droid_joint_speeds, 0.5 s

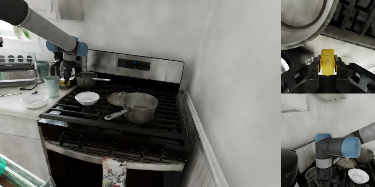R joints -193 -56 84 -112 -81 60, 682 16 87, -7 17 -98, -96 -29 1, 25. Camera -242 -554 498, 91 5 -42, 11 -99 11

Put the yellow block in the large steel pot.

[-0.01, -0.03, -0.10, 0.14, 0.00, -0.01, 1.00]
